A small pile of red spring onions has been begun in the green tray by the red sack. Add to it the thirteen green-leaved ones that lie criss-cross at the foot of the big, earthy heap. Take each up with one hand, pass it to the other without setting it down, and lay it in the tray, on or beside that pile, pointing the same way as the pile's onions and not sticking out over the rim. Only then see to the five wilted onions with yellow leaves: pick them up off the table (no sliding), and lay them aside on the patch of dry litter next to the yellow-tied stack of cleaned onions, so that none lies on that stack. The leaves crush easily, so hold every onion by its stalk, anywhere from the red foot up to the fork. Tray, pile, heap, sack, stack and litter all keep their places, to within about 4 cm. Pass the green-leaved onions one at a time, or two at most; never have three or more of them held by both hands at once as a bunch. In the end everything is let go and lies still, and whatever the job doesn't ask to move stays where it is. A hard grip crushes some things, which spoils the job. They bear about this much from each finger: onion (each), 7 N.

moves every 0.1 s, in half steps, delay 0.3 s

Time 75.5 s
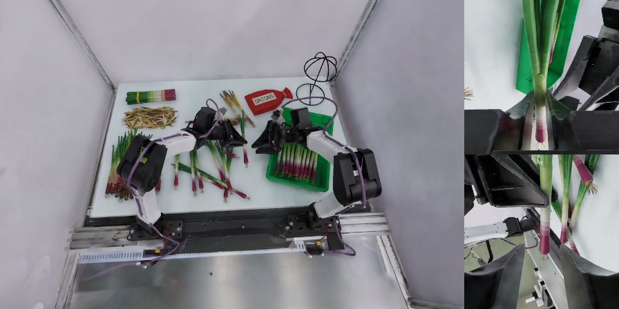C563 R523707366409540510540591501042 L514711377587544522545411503013

L496506500
L496506500
L496506500
L496506500
L496506500
L498504500
L498504500
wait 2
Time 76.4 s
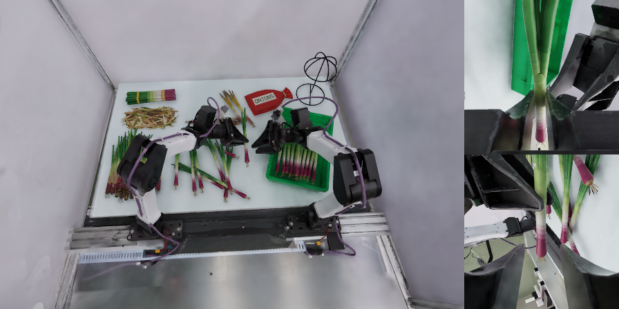C563 R523706366409540510540591501042 L515710377588543521543410501013

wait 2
R484508499
R472512496
R470512498
R466510502502500500500
R467508508
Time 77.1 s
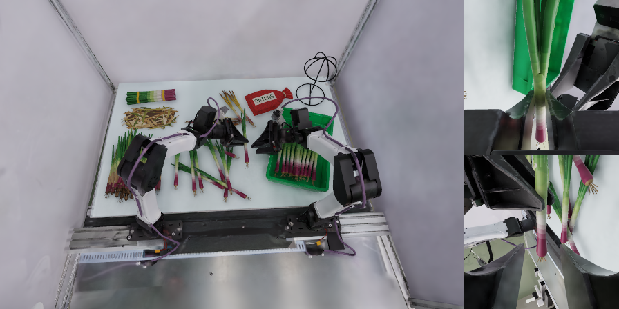C563 R523707365409540510541591500042 L515710377588543521544410502013

R469512508
R469514508
R471516508
R473518508
R473520508
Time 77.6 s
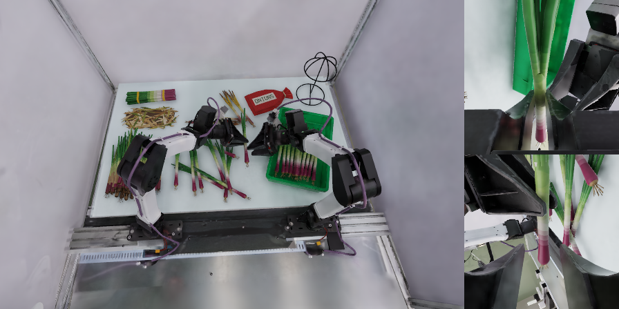C563 R518708364409541510541591499042 L515710377587543522544410502013

R476520506
R480516507
R486512507
R489512507
R489512507
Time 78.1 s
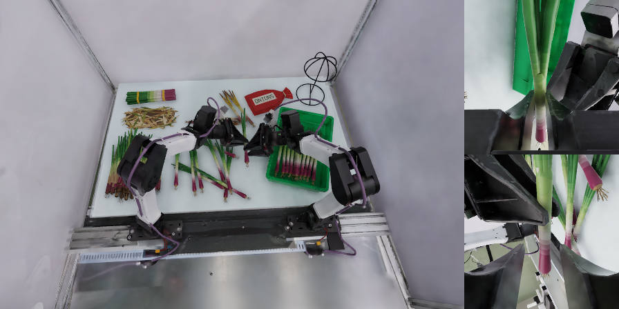C563 R515709364409540511541591499042 L515710377587543522544410502013

R490512505
R492512505
R492512503
R494506504
hold
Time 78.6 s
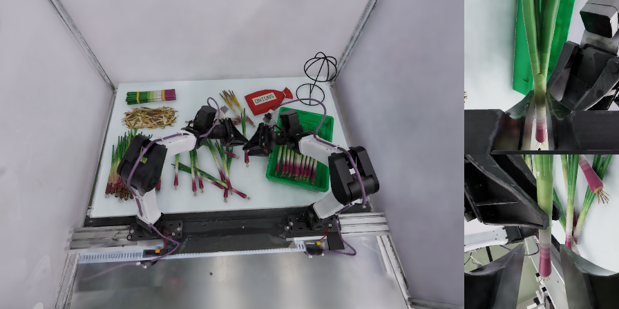C563 R514710365409540511541591499042 L515710377587543522544410502013

hold
hold
hold
hold
R502500500498500500469
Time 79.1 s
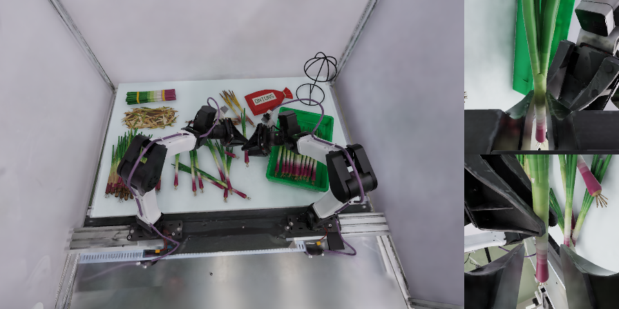C563 R513711365409541511541591500042 L515710377587543522544410502013

R502500500498500500469
R502500500498500500478
R500498500
R500498500
hold
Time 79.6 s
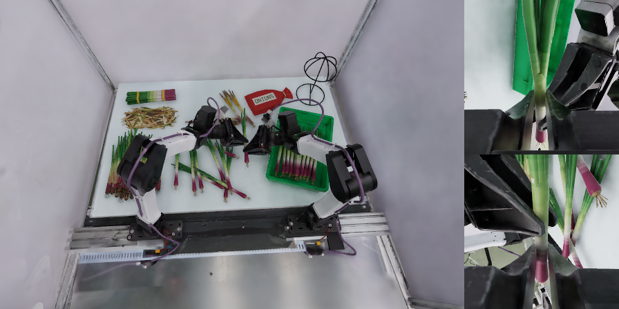C563 R513711365409541511541591500013 L515710377587543522544410502013

L500500500500500498522
L500500500500500498522
L500500500500500498516
hold
hold
L498502498
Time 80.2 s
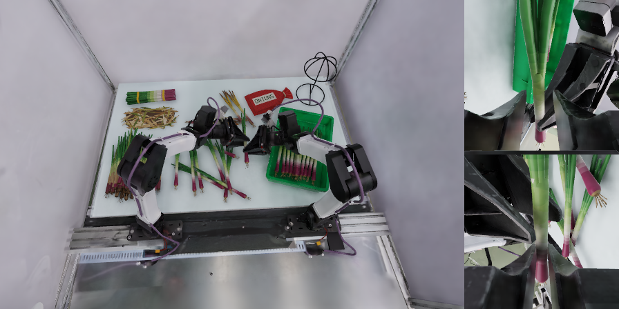C563 R513711365409541511541591500013 L515710377588543522544410501034

R500496500 L498504496
R500496500 L474494494
R500496502 L449486491496500502500
R526496498502500496500 L423484481497500516500
R552496495502502494500 L405476476498500528500
R548496495502500494500 L427476475500502526500
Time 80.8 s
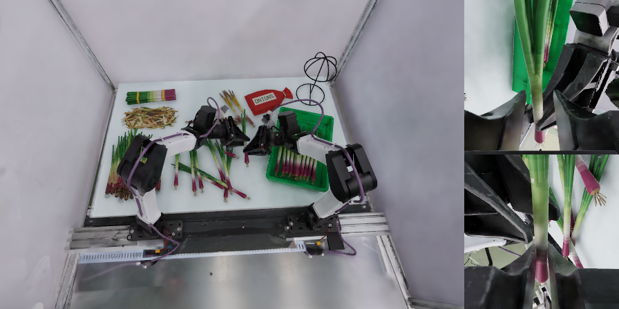C563 R513712365409541510541591499013 L515710377588543522543410501034

R565490492505502482500 L428490467500504534500
R573486485508502470500 L422506467497502540500
R561484484510500473500 L431510475498500536500
R577492487508504464500 L420504473499498538500
R585506484503506456500 L416500470501500542500
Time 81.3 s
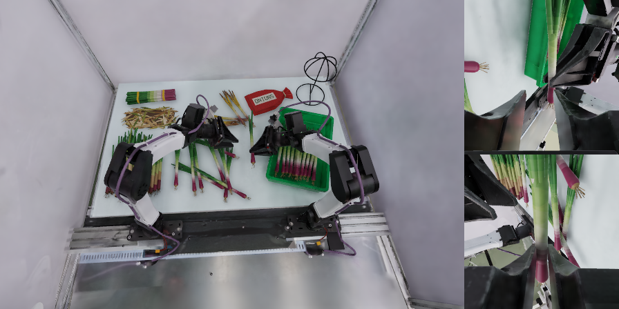C563 R521713365412547512546588494013 L502708374582553521553416503034

R573512485501504462500 L429498475502500536500
R583510483501506458500 L420498473501500538500
R590508480501504454500 L414502468499500542500
R575506481501504460500 L426502473498500536500
R583502481501504456500 L418500470499500540500
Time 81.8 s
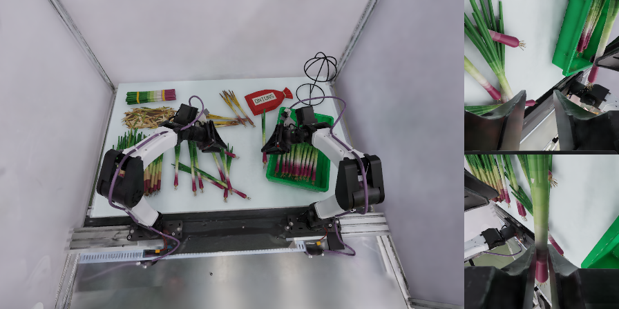C563 R533711365423562516561579493013 L491710369570569520569428504034

R592506478499504452500 L412500468499500542500
R577504481499504460500 L424498471500500536500
R587504484499504456500 L416498468499498540500
R594504480497504454500 L410500466497500544500
R579502481497504460500 L424498471497500538500
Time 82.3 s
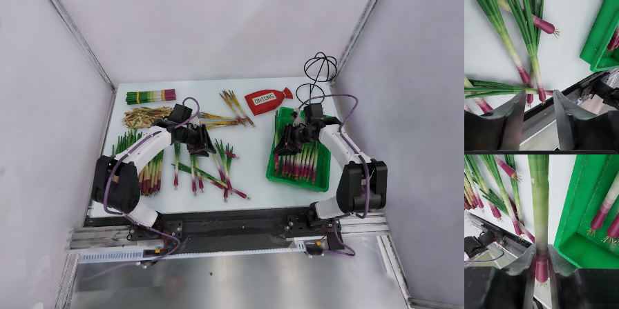C563 R546711363439577517577563489013 L479712365555581519582443505034

R589500482495504456500 L414498468497500540500
R596502478493504451500 L406498464497500544500
R579500481495502460500 L420496469498500536500
R590506480493504455500 L412498462495500540500
R596512476491504453500 L405504458493500546500
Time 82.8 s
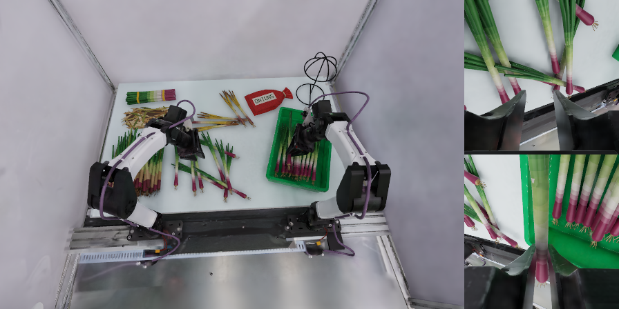C563 R558711362457589517588545483013 L467714360538590519591460506034

R580510479493504459500 L418504461491500540500
R581528481489506455500 L413518456491498544500
R577546483487506451500 L407530452489498545500
R563542484489504459500 L421528455489498539500
R549560483488502467500 L432538461490498533500
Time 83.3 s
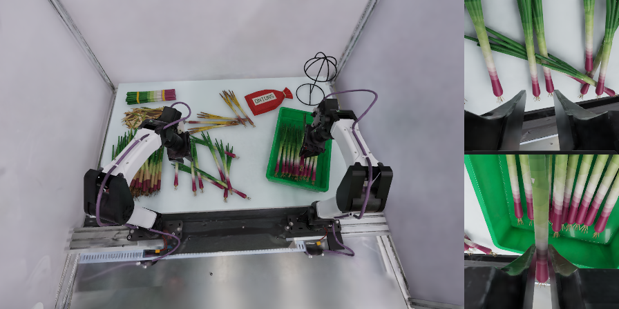C563 R571712361478596516594525478013 L456714357520596520597478506034

R537568484492502475500 L450540473494500526500
R529572488493502480500 L456548475495500522500
R525558492495502484500 L465536484497500516500
R520548497499500486500 L472518492499500512500
R516542497499500488500 L478504497501500510500
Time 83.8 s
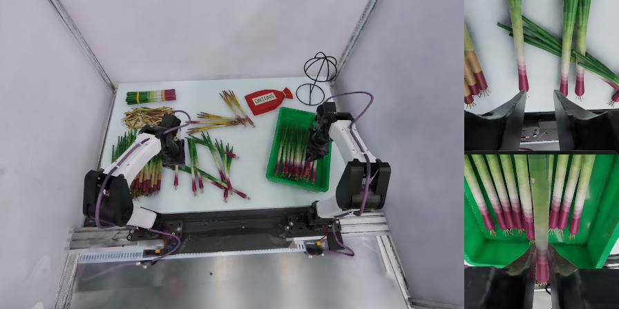C563 R579719360494599512596509475013 L447722352505599515600494508034

R514544493499500490500 L478502493499500510500
R513542491497500492500 L479502489497500510500
R511536491497500492500 L479502487495500510500
R511534491497500492500 L483500487495500508500
R511534489497500492500 L487498489496500506500
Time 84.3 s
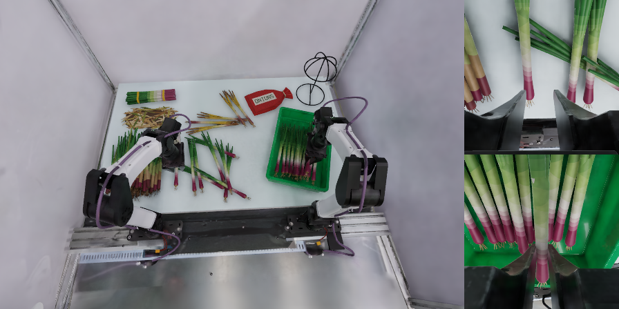C563 R580725360497599512597506475013 L445725352502599517600497507034

R511530487495500492500 L491498487
R511528485495500492500 L495498490
R511526487497500492500 L498498494
R511524485497500492500
R511522485495500492500
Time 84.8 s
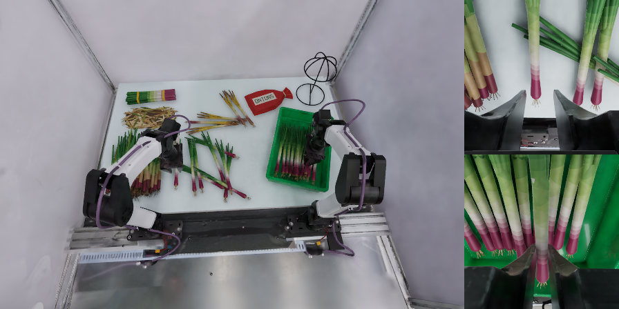C563 R580729360497599512597506475013 L443725351498599515600501507034

R511518485495500492500
R511516485495500492500
R511516485495500492500
R511516485495500492500
R509514487494500494500
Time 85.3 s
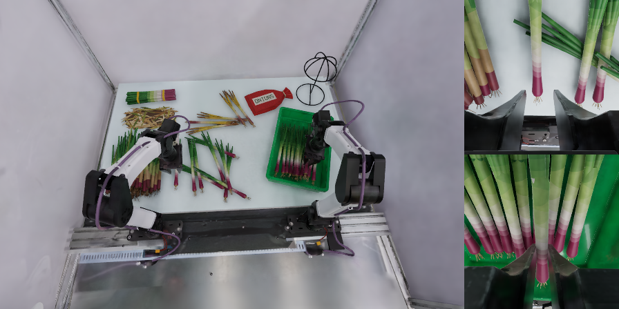C563 R580730361497599512597506475013 L443725350498599515600501507034

R507510490496500494500
R504504494
hold
hold
hold
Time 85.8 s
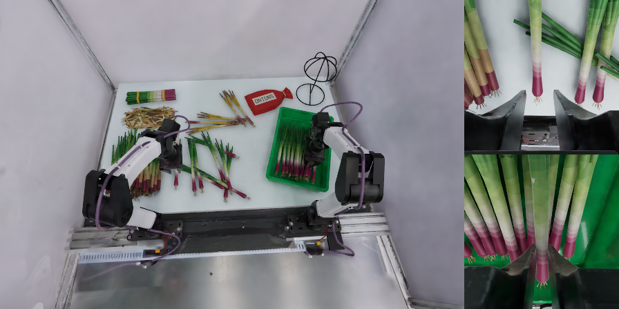C563 R581732359500600510597502475013 L443725350498599515600501507034

hold
hold
R500498502502500502507 L497506512500500500492
R500498502502500502507 L493512522500500500492
R500486502502500502506 L490532529500502500494
R498474500 L492550534
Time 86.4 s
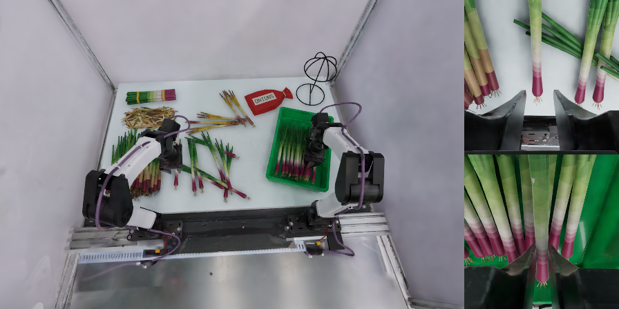C563 R581732359501600510597501475014 L443725350498599515600501507033

R498454500 L496552528504504498500
R498436500 L501550518504504498500
R498436506 L503534512
R498438504 L505522512
R498448496 L503516510
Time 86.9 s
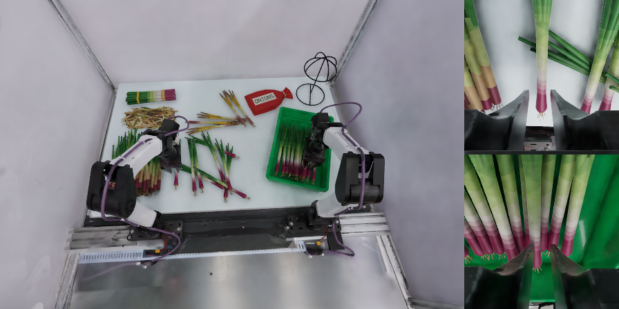C563 R581731358501600509597501475020 L440732353497599513600502508027

R498452494 L504514506
R498454496 L502514502
R498456498 L502512500
R498462498 L502512500
R498468500 L502514498
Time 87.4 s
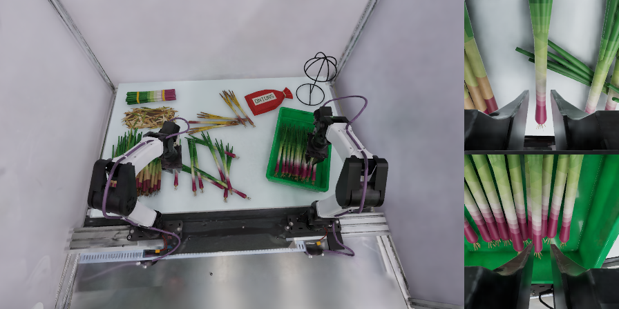C563 R581723359501599510597501475020 L441734355498599516600501507027

R498474500 L502516498
R498478500 L500516498
R498478502 L502514500
R498478504 L502514502
R498480504 L502516500
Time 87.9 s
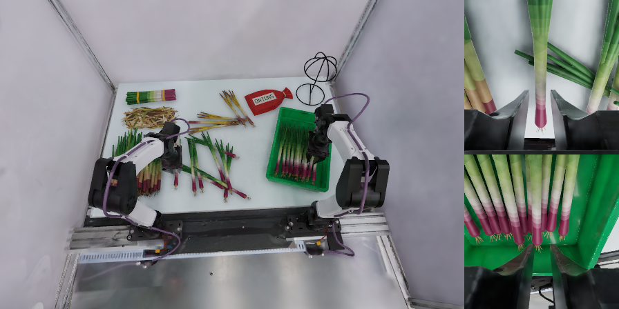C563 R581720358501600509597501475020 L441736355498599515600501507027

R498488502 L500512500
R498496498 L500508500
L502506500
L502506500
L500506500
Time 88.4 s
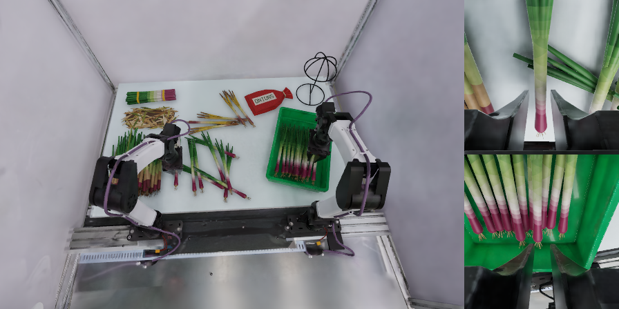C563 R581718359501599511597502475020 L441738355498599515600501507027

L500504498
hold
hold
hold
hold
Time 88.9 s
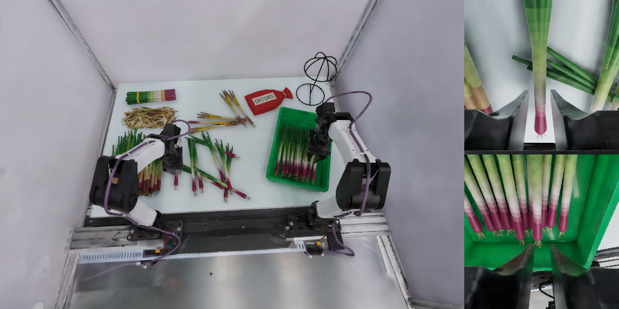C563 R581717359501599510597502475020 L441738355498599515600501507027

L500500500500500500485
L500500500500500500485
L500500500500500500489
hold
hold
hold
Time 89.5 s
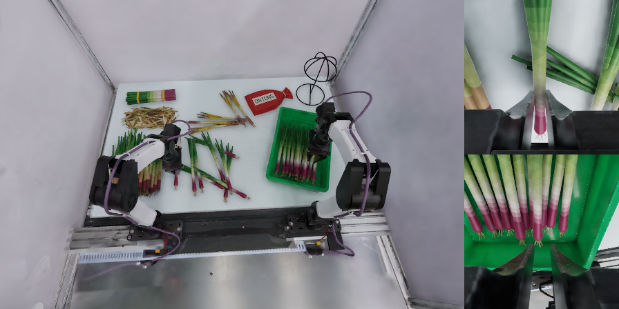C563 R581717359501599510597502475020 L441738355498599515600501506013

L500490500
L500478498
L500458494
L501438492
R492480505500500502523 L507410492502500494500
R481458509502498506523 L514392495507500486500
R455452515505496520516 L536394496506500474500
R431462515506492534500 L557406494504500464500
R411480508503490546500 L578434497503500458500
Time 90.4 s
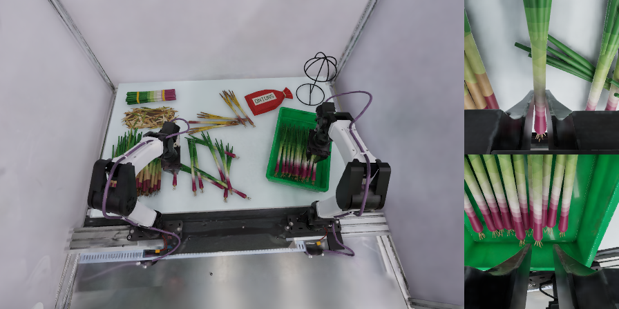C563 R581716359501599511597502475034 L441732354499599514600500506013

R401488509502488554500 L596452502501498454500
R423490509503492542500 L576464503502498464500
R421490519505494544500 L587464514507498462500
R414492524507492547500 L597464524509498458500
R428496521505494538500 L582466526510498465500
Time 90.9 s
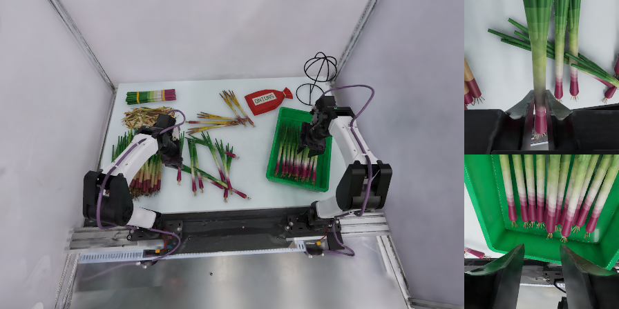C563 R570711363481597516596522481043 L450721354517597516598482506013

R420496523505494542500 L592466528511498461500
R414496522503494548500 L598468529511496457500
R429500517501496540500 L583474524508498464500
R423502515499492544500 L591476522507498460500
R415500516499492548500 L595480518505498458500
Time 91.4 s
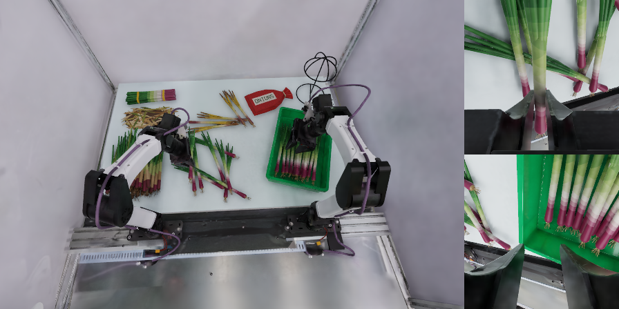C563 R559709367459589519589543489043 L461718355534592518593464507013

R429500511499492540500 L581484513502500464500
R421500513499492546500 L591480516505500460500
R417496517499490550500 L597474520505500456500
R431496513497492542500 L581476517506500464500
R423496515497490546500 L591474516505502460500
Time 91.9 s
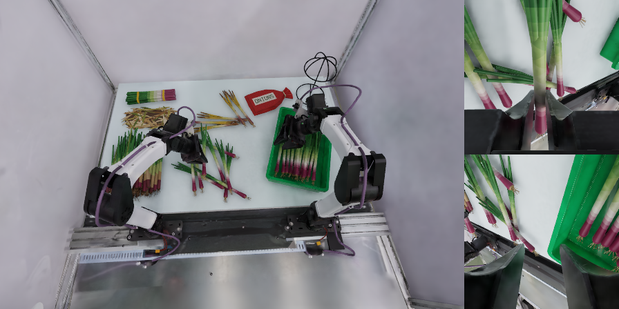C563 R547708371440578519578562494043 L474717358551583522584447506013

R417492515497490550500 L597470520507500456500
R431492509497492544500 L583472518507502462500
R423490513497490548500 L591470516507502458500
R419486517497488552500 L597464520507502454500
R435486512497490542500 L583466518509502462500
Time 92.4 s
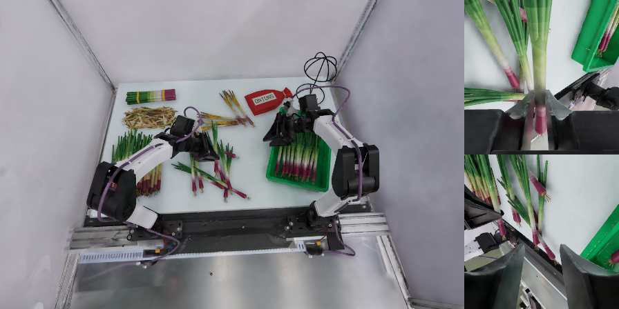C563 R534708375423562516562578499043 L487716361565572524573432506013

R454490503496492532500 L585464516507504460500
R480488497497496520500 L579460515509502460500
R488490495497496514500 L581460515509502460500
R493496491497496510500 L566466508508504468500
R495500490495496508500 L558464508508504474500
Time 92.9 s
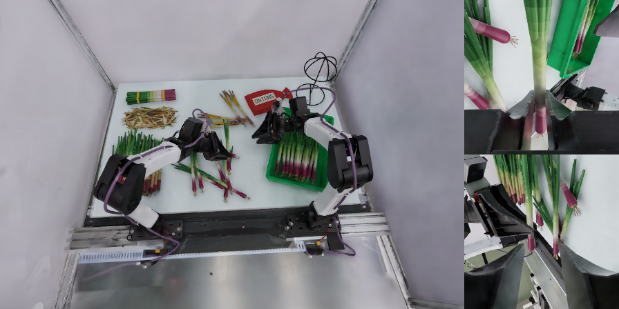C563 R524708378412545512546589501043 L499715364576559525560420506013

R497502490496498506500 L552462507507504480500
R499504492 L550464505507504482500
R500504496 L548468503505504484500
L544464509507502486500
L543462511509502487500
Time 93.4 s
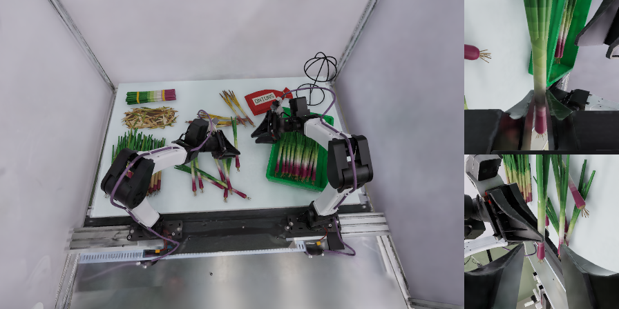C563 R523706377410541511542591501043 L507714365583550526550414505013

L543460513509502487500
L545458517511502487500
L539460517511502489500
L531460516511500489500
L527462514511500491500
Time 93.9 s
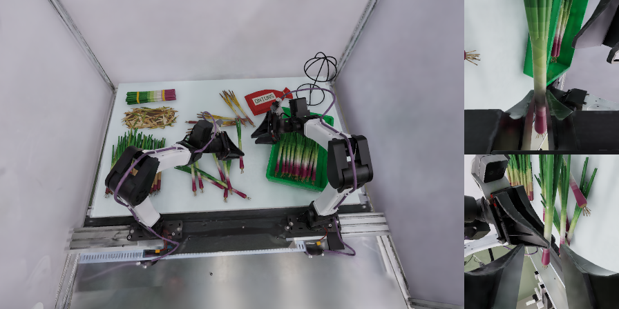C563 R522706377409541510541591501043 L511715365584548524548413506013

L525464512509500491500
L523466512509500491500
L523466510509500491500
L521468509509500493500
L514478507506500494500
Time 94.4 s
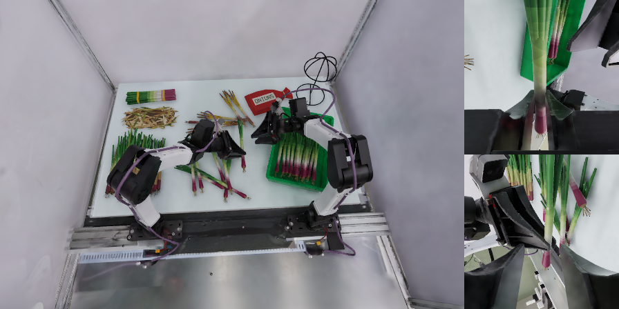C563 R522707377409541510541591501043 L512714365585547525547412505013

L506488504
hold
hold
hold
hold
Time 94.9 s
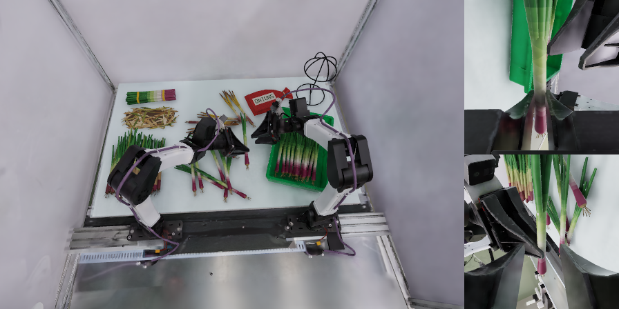C563 R522707377409541510541591501043 L515710367587542526544410502013

R484506499
R472510498
R472510498
R470512502
R473510508
R477510513504506500500
R477510511502506500500
R479510511502506498500
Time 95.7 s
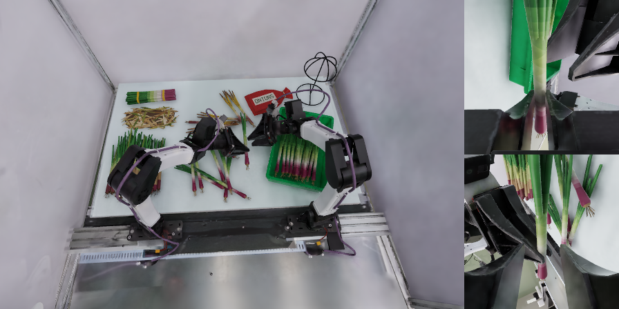C563 R519708375409541508541591500043 L515710367587542526543410502013

R479506511504504498500
R479506511504504498500
R481506509504504500500
R487504509504506500500
R493502510504506498500
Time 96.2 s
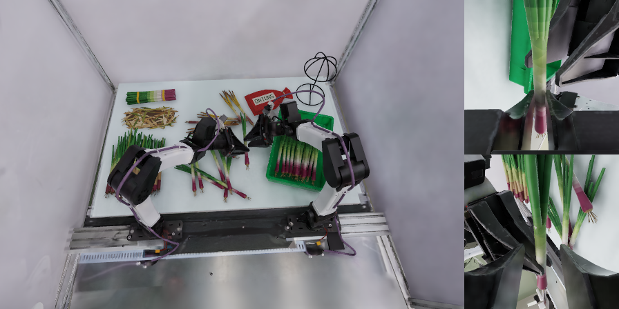C563 R515710375409541508541591499043 L515710367587542526543410502013

R495500512504504498500
R495498512
R495496510
R495496510
R497494508
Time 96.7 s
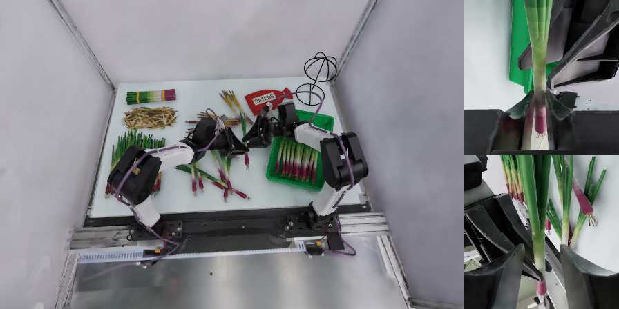C563 R514711375409541509541591499043 L515710367587542526543410502013

R498496506
R500496504
R500494504
R500496502
R500496502
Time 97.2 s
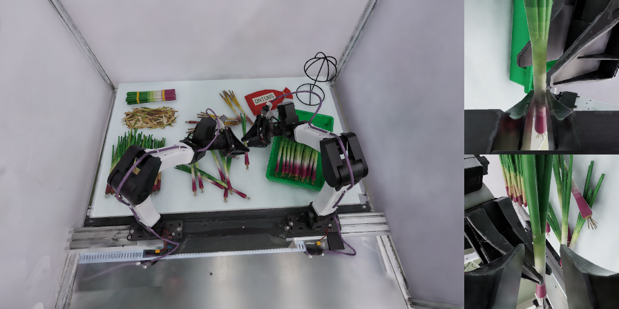C563 R513711376410541511542591500043 L515710367587543526544410502013

R500496502
R500496502
R500496502
R500496502
R500496502
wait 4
R500500498500500500469
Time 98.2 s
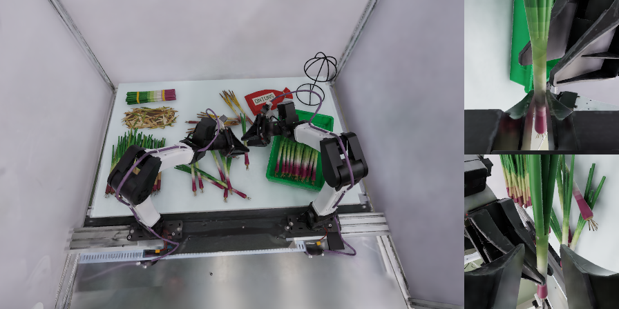C563 R513711376410541511541591500043 L515710367587543526544410502013

R500500498500500500469
R500500498500500500478
hold
hold
hold
L500500500500500500522
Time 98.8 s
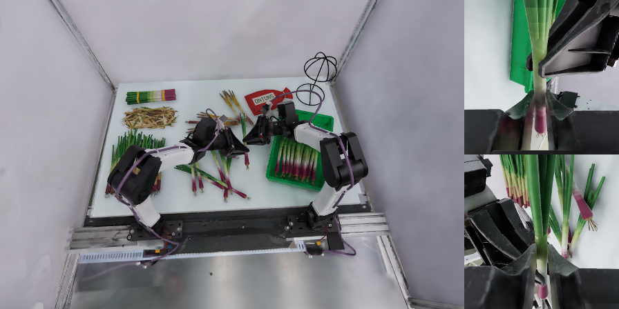C563 R513711376410541511542591500013 L515710367587543526544410502013

L500500500500500500522
L500500500500500500516
hold
hold
hold
hold
